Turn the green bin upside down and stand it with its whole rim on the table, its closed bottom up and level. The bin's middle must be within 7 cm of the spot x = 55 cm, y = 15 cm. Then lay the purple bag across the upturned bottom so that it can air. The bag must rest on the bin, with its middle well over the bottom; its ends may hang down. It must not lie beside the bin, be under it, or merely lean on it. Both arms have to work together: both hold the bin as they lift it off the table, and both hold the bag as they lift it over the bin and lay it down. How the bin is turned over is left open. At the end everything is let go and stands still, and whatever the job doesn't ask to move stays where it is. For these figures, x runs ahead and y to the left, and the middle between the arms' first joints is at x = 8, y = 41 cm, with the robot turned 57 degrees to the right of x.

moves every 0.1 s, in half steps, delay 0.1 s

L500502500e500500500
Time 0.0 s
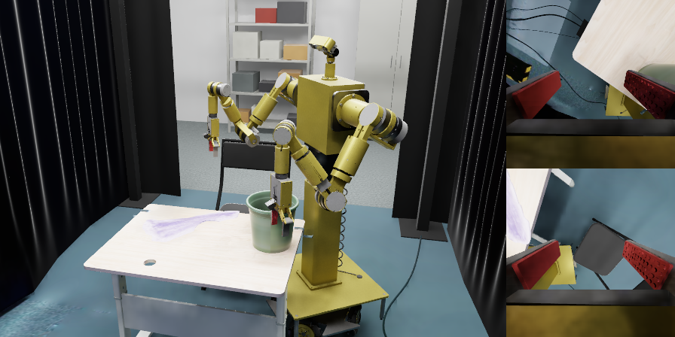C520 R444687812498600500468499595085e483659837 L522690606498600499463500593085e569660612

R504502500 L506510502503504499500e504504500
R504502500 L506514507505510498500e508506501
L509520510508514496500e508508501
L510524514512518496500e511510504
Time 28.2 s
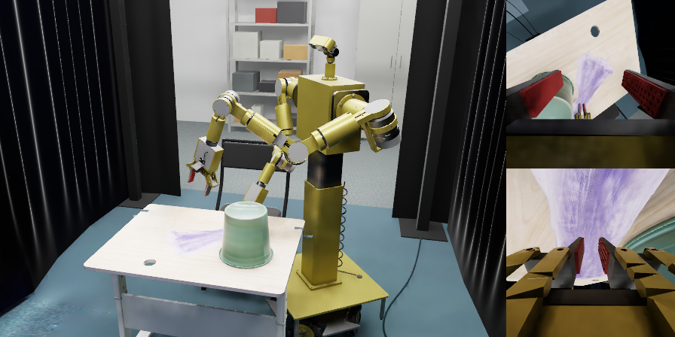C520 R482733696454583468551495414021e531676799 L446665641470593521430464561081e537620624

R503504503503500499479
R502502505
R503498503
R503500503
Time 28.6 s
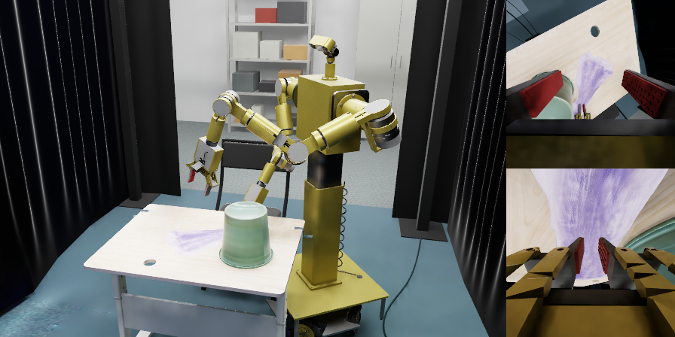C520 R482733697455583468551495414021e531676798 L446665641470593521430464561081e537620624

R501504503
R501504503
R501502503
R501504503
R501504503
R501504503
R501504503
R501500503502498501540
R501498503502496501540
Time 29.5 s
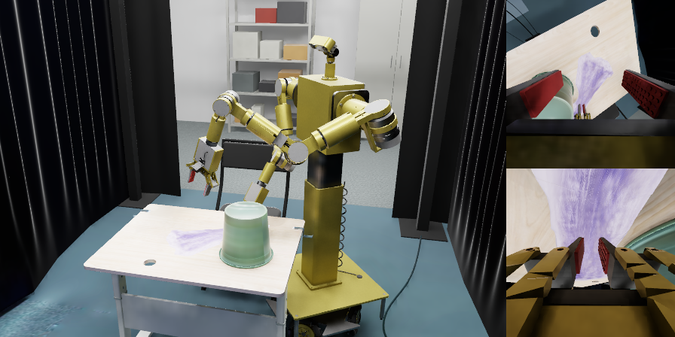C520 R483733697455584469551495414023e531676798 L446665641470593521430464561081e537620624

R501500503500498500537
R501502503500500500519
R501500503500500500505
hold
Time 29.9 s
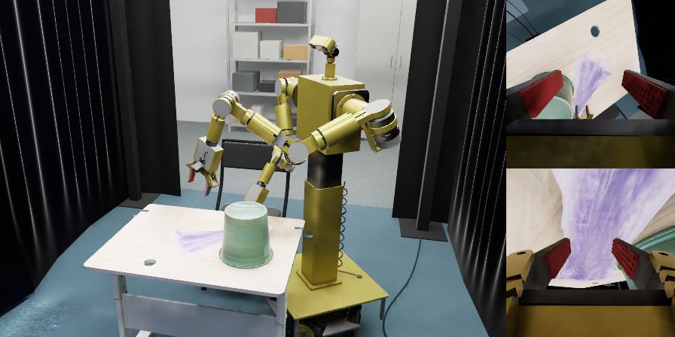C520 R483734699455584469552497415061e531676799 L446665641470593521430464561081e537620624

hold
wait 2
R500494500500500500505
R500488500500500500505
R501492496501500498522
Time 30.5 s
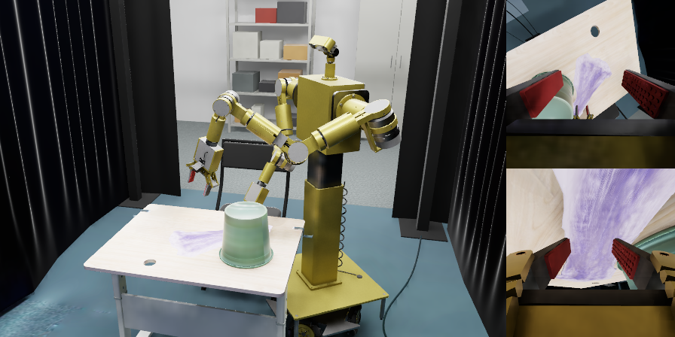C520 R483733699455584470552497415063e530676799 L446665641470593521430464561081e537620624

R504500495499500497520
R502500494498500499515
R503500497498500499505
R503500497
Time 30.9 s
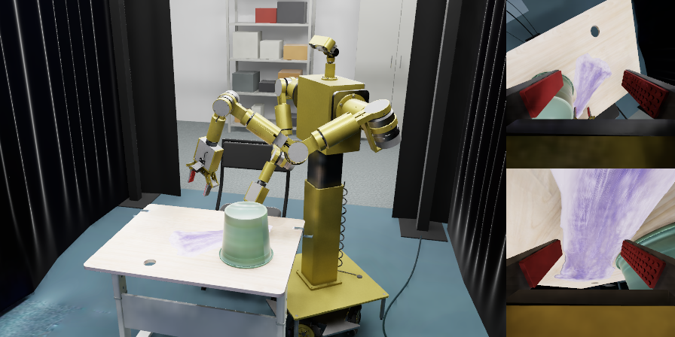C520 R484733698457585469552496415082e530676799 L446665641470593521430464561081e537620624

R505502498
R503500497498502499500
R503500497
R505502498498500499500
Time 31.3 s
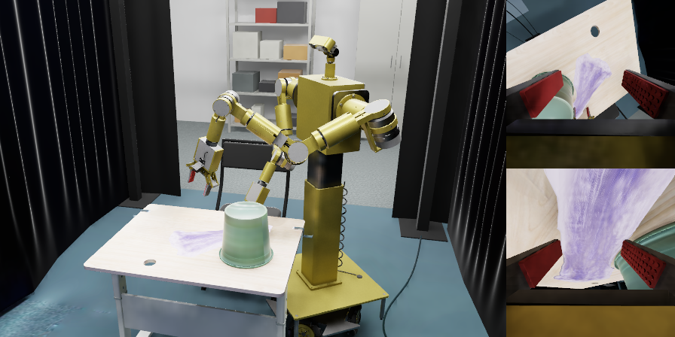C520 R485733698457585469551494414082e530676799 L446665641470593521430464561081e537620624

R503502497
R503502497499500497500
R503500497
R503500497
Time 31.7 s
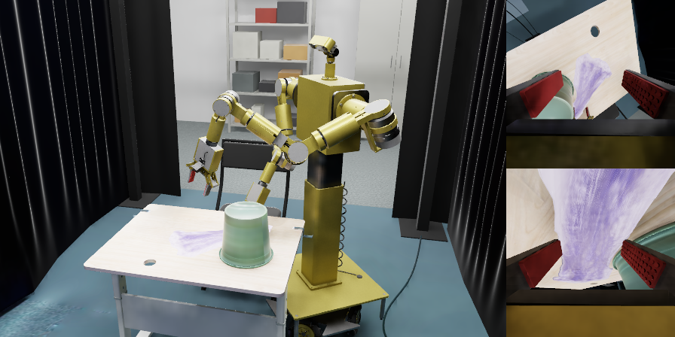C520 R485734697458585468551493415082e530676799 L446665641470593521430464561081e537620624

R503500497498500499500
hold
hold
hold
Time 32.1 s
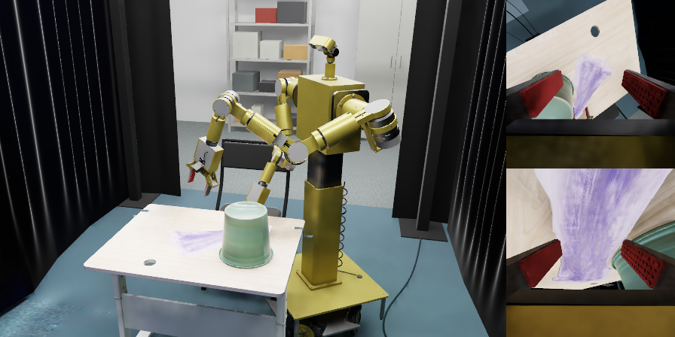C520 R486734697458585467551492415082e530676799 L446665641470593521430464561081e537620624

hold
R500502500
R500504500
R500504500
R500506500
R500506500
R499504502
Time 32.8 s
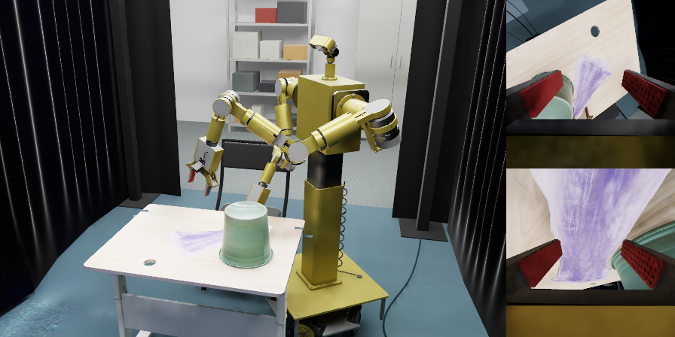C520 R486734696458584467552492415082e531676799 L446665641470593521430464561081e537620624

R500504500
R500506500e511502500
R500504500e513502500
R500502500500500500460
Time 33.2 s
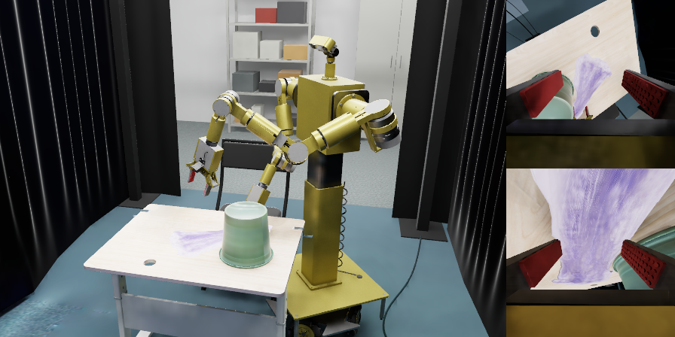C520 R486736697458585467551493415082e531677800 L446665641470593521430464561081e537620624

R500502500500500500460
R500502500500500500460
R500500500500500500460
R500500500500500500464
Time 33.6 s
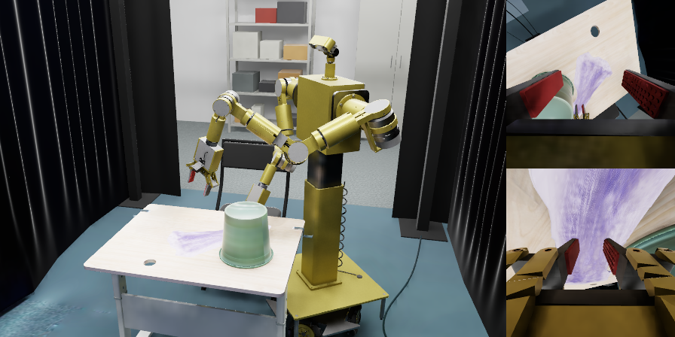C520 R486735696458584467552492415032e532677800 L446665641470593521430464561081e537620624

R500500500500500500474
R500500500500500500474
R500500500500500500474
hold
